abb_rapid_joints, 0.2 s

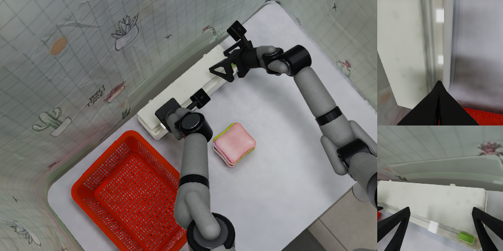R joints -12 16 10 -91 19 60 -34, 598 -225 113, 61 50 -61, 25 -85 -45, 90. L joints -65 -8 -88 -40 20 36 -36, 558 -7 84, 25 0 -97, -97 -2 -25, 0. Camera 308 138 1245, 17 -14 -97, -64 -77 0
T_ROB_R: MoveAbsJ [-12.1,15.7,10.0,-91.1,19.4,60.3,-33.8], vmax, fine, tool0;
T_ROB_R: g_MoveTo 90.0;
T_ROB_L: MoveAbsJ [-65.3,-7.9,-88.4,-40.1,20.3,36.4,-36.4], vmax, fine, tool0;
T_ROB_L: g_MoveTo 0.0;

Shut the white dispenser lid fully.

T_ROB_R: MoveAbsJ [-11.0,15.5,8.9,-92.2,18.4,60.3,-32.2], vmax, fine, tool0;
T_ROB_L: MoveAbsJ [-64.5,-7.7,-88.6,-40.2,20.3,36.0,-36.1], vmax, fine, tool0;
